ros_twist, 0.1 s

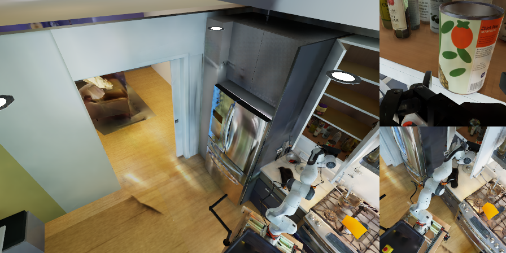R 894 -93 591, 95 12 -27, 13 -99 0, 88. Camera -1034 161 2027, 58 49 -65, 65 -76 0

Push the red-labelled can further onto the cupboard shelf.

twist: {linear: {x: -0.002, y: 0.004, z: 0.003}, angular: {x: 0.00, y: 0.00, z: 0.00}}
gripper: {position: 0.088}
